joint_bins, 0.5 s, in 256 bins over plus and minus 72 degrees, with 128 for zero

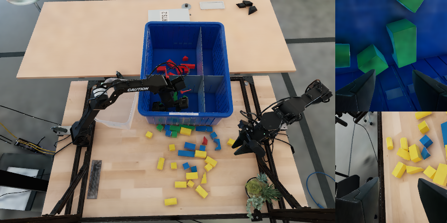R joints 30 34 38 -38 0 51, -122 -253 227, -43 70 -57, 76 -7 -65, 39. L joints 21 130 105 -54 19 -67, 120 -12 68, -25 -29 -92, -2 -95 31, 40. Camera -334 20 1026, 44 0 -90, -2 -100 -1

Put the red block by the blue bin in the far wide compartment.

128 128 128 128 128 128 127 127 120 143 109 120 134 131
